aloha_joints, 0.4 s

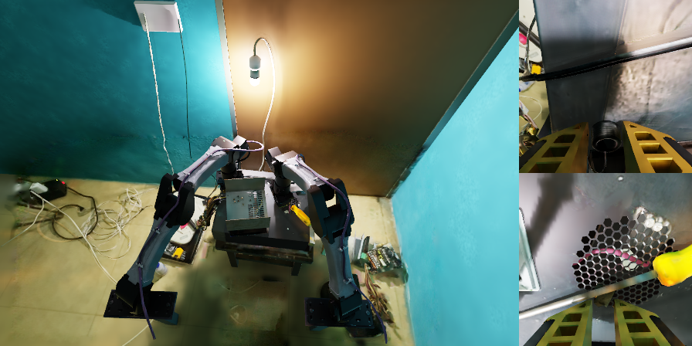R joints 25 129 100 -63 -1 96, 379 -128 13, -4 -1 -100, -94 -34 4, 15. L joints -29 149 136 -79 5 -34, 418 60 14, -8 -6 -99, 9 -99 5, 25. Camera -128 -43 961, 56 0 -83, 3 -100 2
[-0.511, 2.602, 2.370, -1.386, 0.095, -0.589, 0.27, 0.440, 2.257, 1.749, -1.104, -0.009, 1.667, 0.16]

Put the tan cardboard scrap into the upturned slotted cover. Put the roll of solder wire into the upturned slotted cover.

[-0.510, 2.596, 2.379, -1.397, 0.096, -0.592, 0.20, 0.442, 2.259, 1.740, -1.102, -0.003, 1.669, 0.12]
